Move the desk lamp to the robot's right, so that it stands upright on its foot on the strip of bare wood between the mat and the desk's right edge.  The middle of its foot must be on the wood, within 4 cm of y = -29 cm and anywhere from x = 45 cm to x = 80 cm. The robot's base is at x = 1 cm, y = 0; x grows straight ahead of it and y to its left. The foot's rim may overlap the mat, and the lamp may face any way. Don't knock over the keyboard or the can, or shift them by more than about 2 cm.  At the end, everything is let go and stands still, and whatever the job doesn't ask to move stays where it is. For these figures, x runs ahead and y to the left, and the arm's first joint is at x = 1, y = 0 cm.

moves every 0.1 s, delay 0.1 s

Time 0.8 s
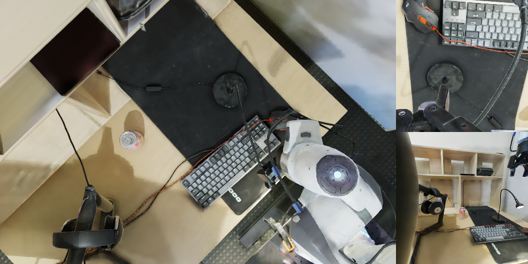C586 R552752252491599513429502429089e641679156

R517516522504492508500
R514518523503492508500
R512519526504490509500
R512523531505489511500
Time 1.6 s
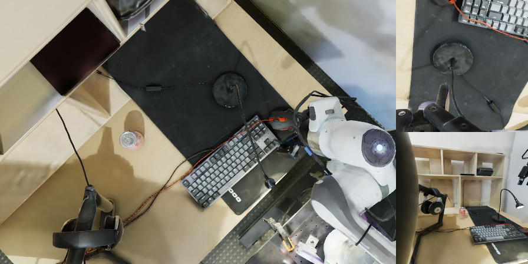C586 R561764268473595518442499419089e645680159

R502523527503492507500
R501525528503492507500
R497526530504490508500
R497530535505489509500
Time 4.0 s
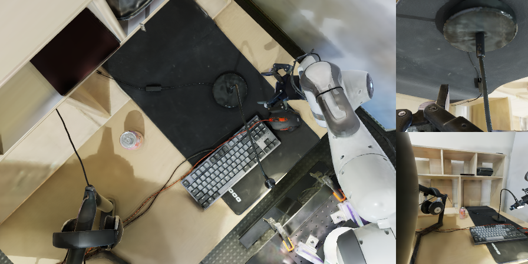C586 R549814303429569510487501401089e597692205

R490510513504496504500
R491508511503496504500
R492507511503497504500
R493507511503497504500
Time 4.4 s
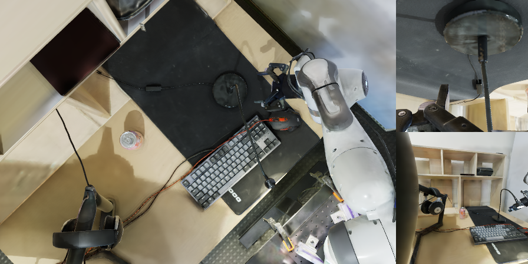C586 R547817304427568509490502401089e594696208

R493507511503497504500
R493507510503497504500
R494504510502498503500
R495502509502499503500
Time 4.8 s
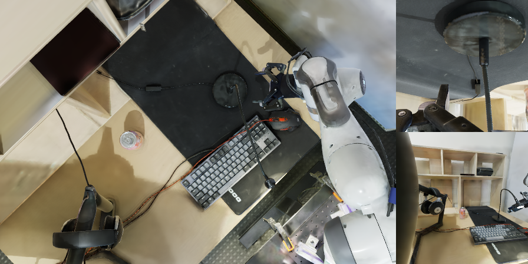C586 R546820305425566508492503400089e593698210

R496499509502499502500
R497498509502499502500
R497497508502499502500
R498498508502499502500
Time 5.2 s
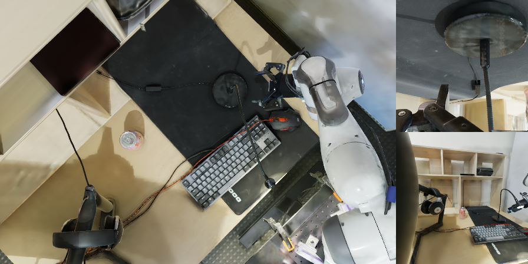C586 R545820305425566508493503400089e592698211

R498499507
R499500505
R499501502
hold
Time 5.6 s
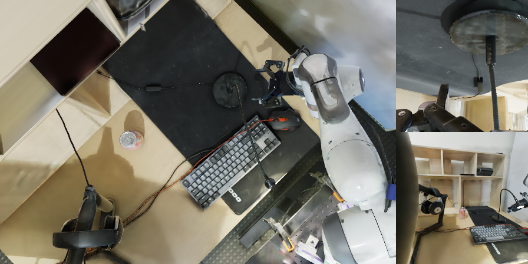C586 R545820307424565508493505400089e592699212

hold
hold
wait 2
R488506498
R476512496
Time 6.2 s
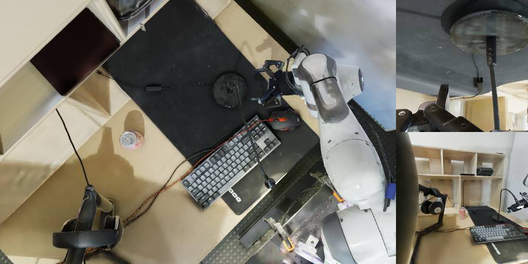C586 R545820307424564508493505400089e592699212

R477513496
R476517498
R479517501
R480515502
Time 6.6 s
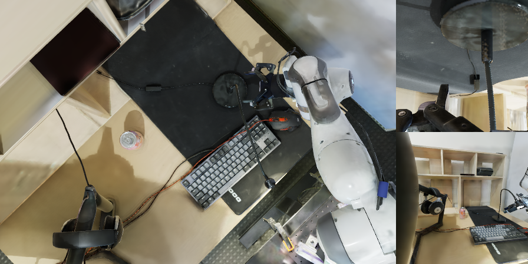C586 R537823305422563507494504400089e590701213

R483514503501501497500
R486512503501501497500
R489510503501501497500
R491509504501502497500
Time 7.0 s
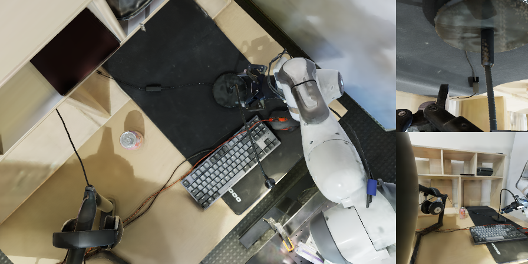C586 R532826305422563507494504400089e587704214

R492508504501502498500
R493508503
R493508503
R494507503501501497500
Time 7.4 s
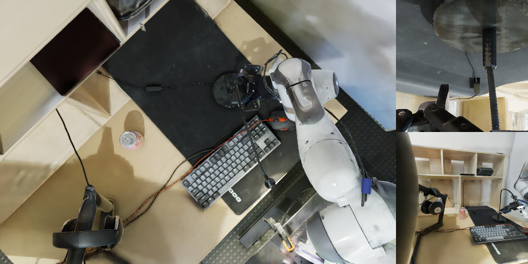C586 R529828305422562507494504400089e585705214

R496506503501501497500
R498504503501501497500
R500503503501501497500
R501503502501501497500
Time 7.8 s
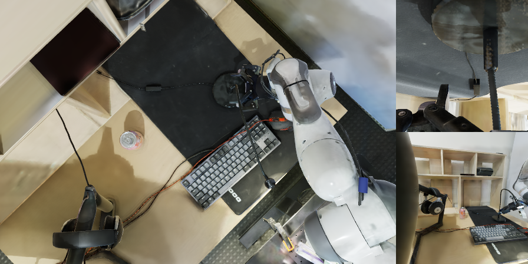C586 R527828305422563507494504400089e585706214

R501503502501502497500
R501503502501502497500
R500502501
hold
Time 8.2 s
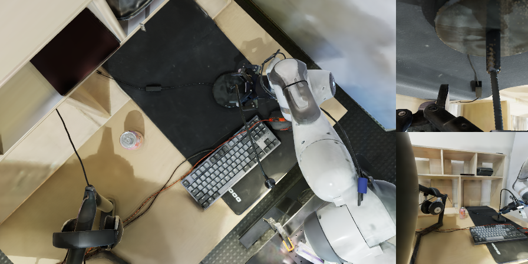C586 R528829306423564508494505400089e584706214

hold
hold
hold
hold
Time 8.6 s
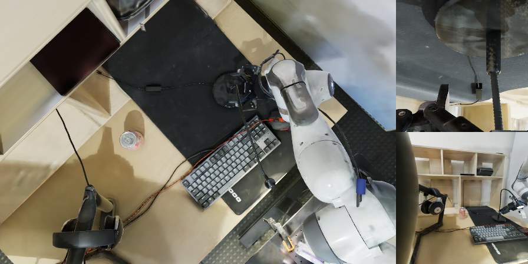C586 R527829306424564509493506400089e584706214

R501499500499500500460
R501499500499500500460
R501499500499500500460
R501499500499500500460
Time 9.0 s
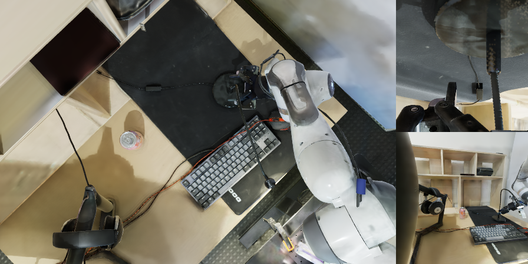C586 R527829306424564509493506400071e584706214

R501500500499500500460
R501500500499499500460
R501500499500499500460
R500500499500499500462
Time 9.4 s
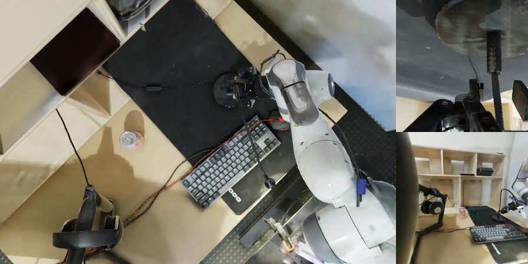C586 R528829306424565509492505400034e584706214

R500500499500499500471
R500500499500499500480
R500500499500499500490
R500500499500499500492
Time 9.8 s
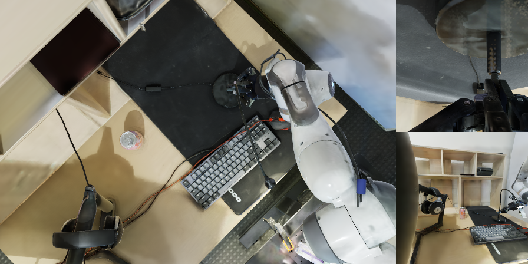C586 R528829306424565509492505400009e584706214

R500500499500499500492
R500500499500499500492
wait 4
R503493501
R505486504500502500492
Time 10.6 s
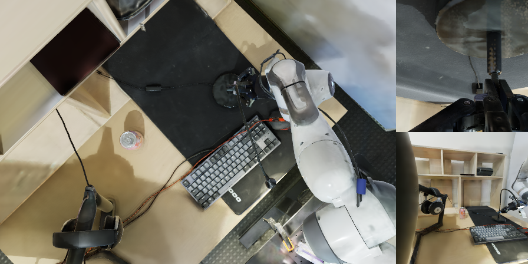C586 R528829306424565508493505400009e584706214

R515481513500504501492
R525475522500506501492
R525473523500506502492
R528472528500507503492
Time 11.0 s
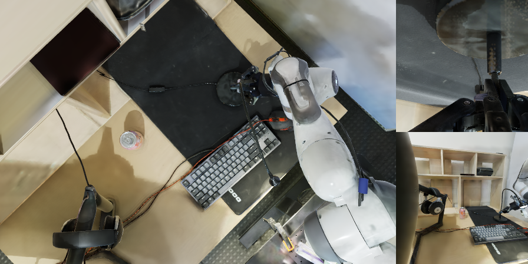C586 R532829308426566509492505400009e585706215

R528471531500507504492
R528470534500508504492
R529472537501508504492
R529476538501508504492
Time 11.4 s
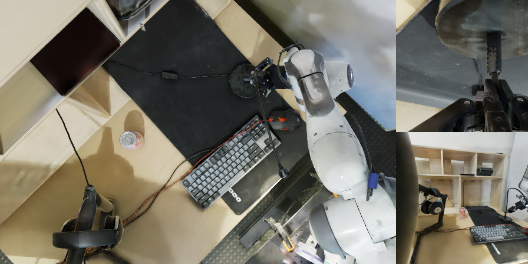C586 R544827316427567513487505401009e588706217

R529480539501507504492
R528485538500507504492
R525488537500507504492
R520489534501506504492
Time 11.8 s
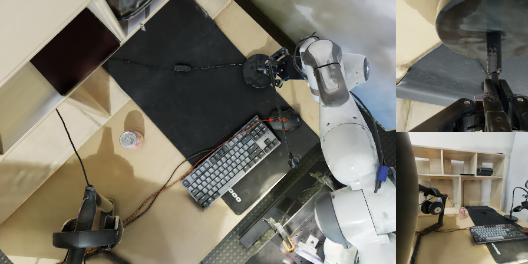C586 R555827324428567518481505402009e591707221

R515489530501505504492
R508486525501504504492
R504486523501504504492
R501485521501504504492
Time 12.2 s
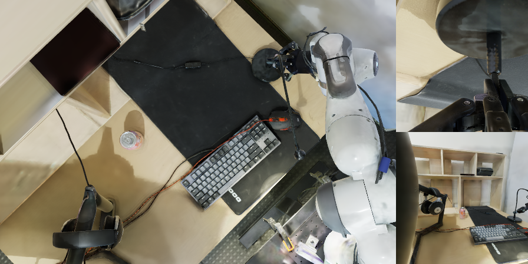C586 R562829330428567519478504403009e593711226

R501486519501504504492
R501487518502504504492
R502488518502504503492
R502489518502504503492
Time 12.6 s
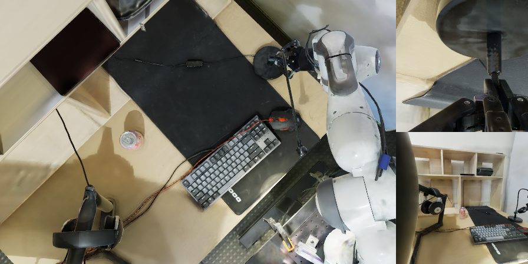C586 R564830332428567520477504403009e594712227

R502490519502504503492
R501490517502504503492
R500489516501504503492
R499489514501504504492
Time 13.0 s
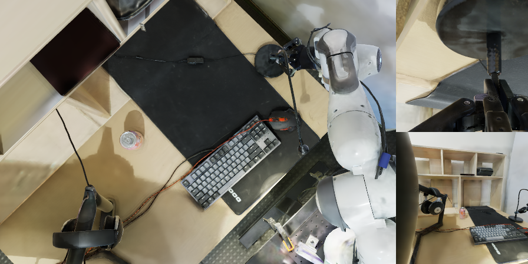C586 R565830334428567520476504403009e594713228

R498489513501504503492
R498489512501504503492
R498489512501504503492
R498489511502504503492
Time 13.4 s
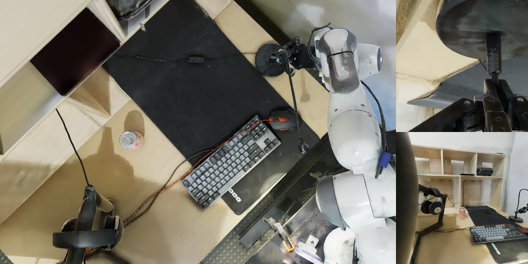C586 R565830334428567521476504403009e594713228

R497490509502503503492
R497491506502502502492
R497493503
R498495501
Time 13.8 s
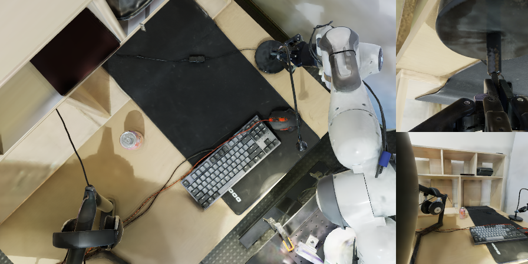C586 R565828337428565523473504404009e594714229

R498496499
R499497499
R499498498
R499497498
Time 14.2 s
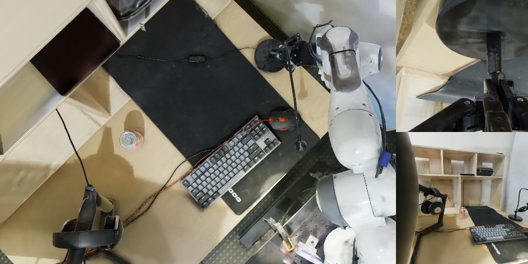C586 R565828337428565524473505404009e594714229

R499497498
R500497498
R501498498
R501499497
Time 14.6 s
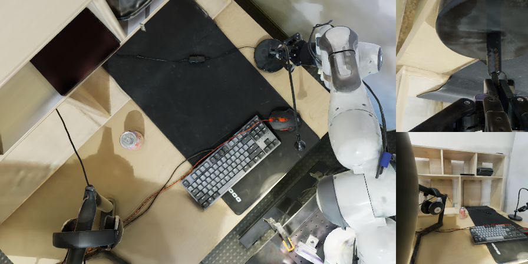C586 R564827338428565524472505404009e594713228

R501500497
R501501497
R501501497
R501501498
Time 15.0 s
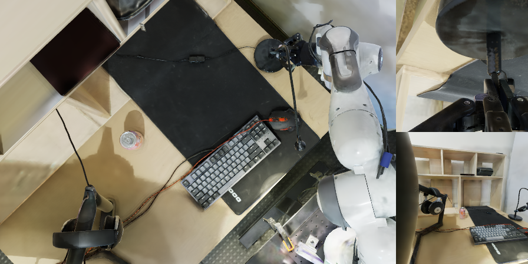C586 R564827337427564524472505404009e595713228

R501503499
R500506499
R500507500
R500509500
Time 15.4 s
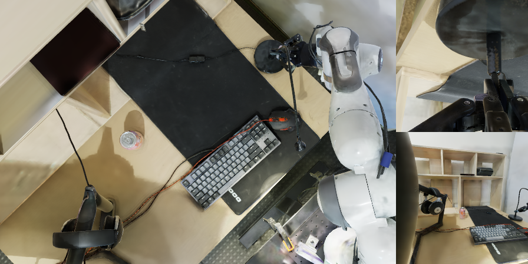C586 R565828337427564524472504404009e595713228

R500511501
R500512502
R501513503
R501511504
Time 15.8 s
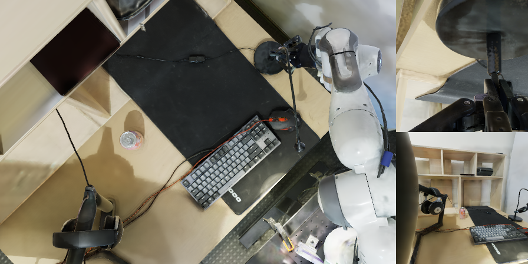C586 R564829336427564524472504404009e595713229

R501510504
R501509504
R500509504
R500509504
R500509504
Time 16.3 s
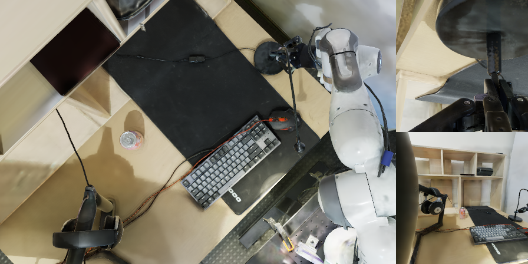C586 R565829336427564524472504404009e595713229

R500509504
R500509503
R501509503
R501509502
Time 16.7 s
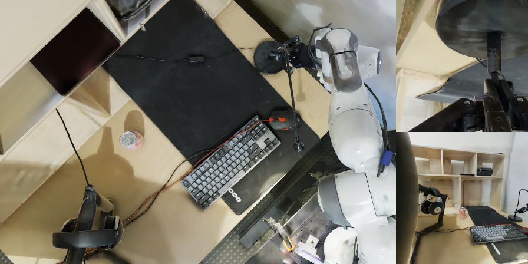C586 R564830336427564525472505404009e595713229

R501508501
R502507500
R503507499
R503506499499500499540
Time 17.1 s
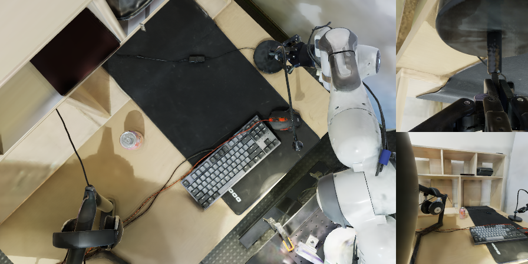C586 R564830337427563525472505404009e595714230

R503505499499500499540
R503504499499500499540
R503501498499500499540
R507493496499500500540
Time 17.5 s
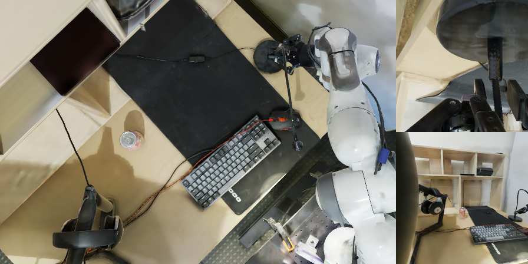C586 R565832337427564525472505404033e595715230

R512486494499500500540
R525469488499499500540
R536453482499499501534
R539443476498499501525
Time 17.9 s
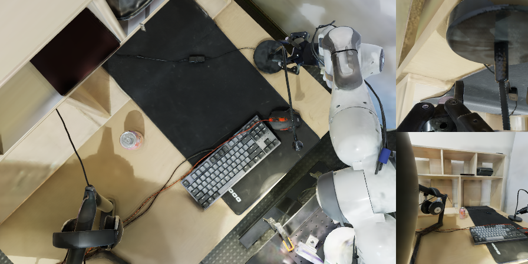C586 R569830339428565525472507404068e596714230

R538438471498500502516
R523452471497500503507
R510469472496500503500
R500485474495499502500
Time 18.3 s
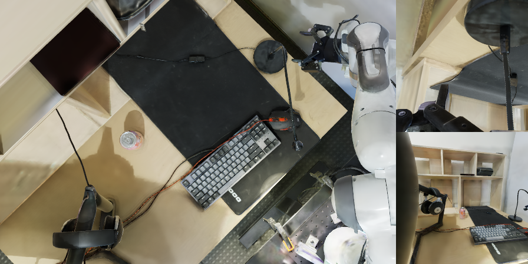C586 R581816338428564527472509404089e601706226

R496495476495499501500
R496497479495499501500
R496497480495499501500
R496494484496500501500
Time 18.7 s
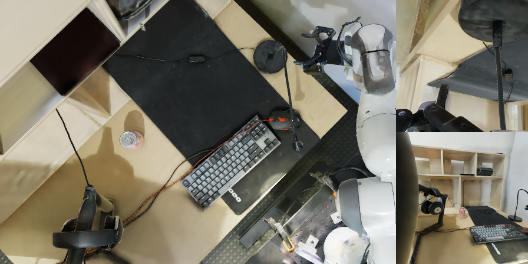C586 R581815335428564526473507404089e602704224

R498493489
R499493494
R500496498
hold
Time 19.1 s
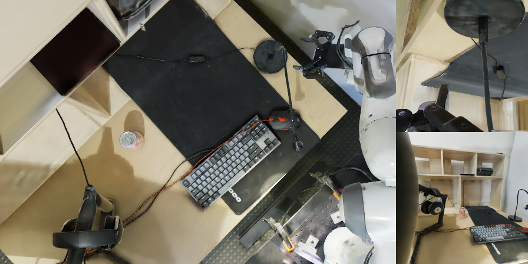C586 R580813332427564524473504404089e603701222

R501503502
R501504502
R501504503
R501504503
R501503504
R501503503
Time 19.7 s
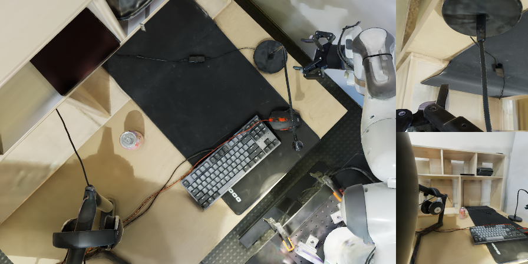C586 R580812331427564524472504404089e604701222

R501503503
R501502503
R501502503
R500502503
R500501503
